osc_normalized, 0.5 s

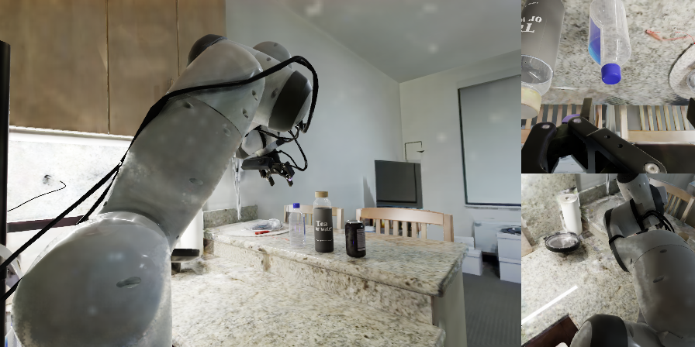R 702 338 544, 59 6 -81, -6 100 3, 88. Camera -89 -318 567, 71 70 3, 70 -71 -4

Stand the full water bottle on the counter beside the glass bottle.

[0.009, -0.002, -0.009, -0.003, 0.003, -0.003, -1.00]
